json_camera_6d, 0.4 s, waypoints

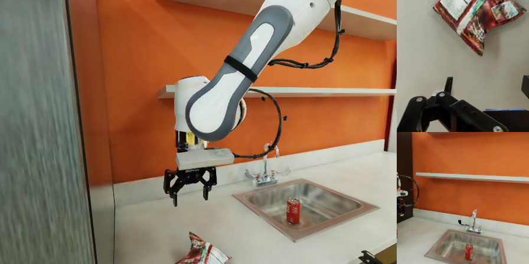R -22 202 552, -1 98 22, -93 7 -35, 88. Camera 547, -3 -99 -13
{"arm": {"position": [-0.022, 0.202, 0.552], "rotation": [0.357, 0.208, -0.911, -0.934, 0.066, -0.351], "gripper": 0.088}}

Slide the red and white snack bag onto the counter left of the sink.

{"arm": {"position": [-0.007, 0.202, 0.545], "rotation": [0.377, 0.197, -0.905, -0.926, 0.071, -0.371], "gripper": 0.088}}
